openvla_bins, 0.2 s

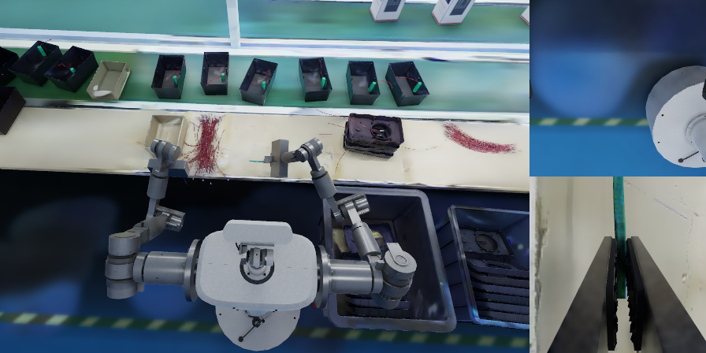R 10 -74 1429, -43 3 90, 4 -100 5, 4. L -435 23 1447, -2 46 89, 100 5 -1, 94. Camera 1324, 1 -46 -89

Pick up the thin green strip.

126 129 127 127 128 128 0 128 128 128 128 128 128 255
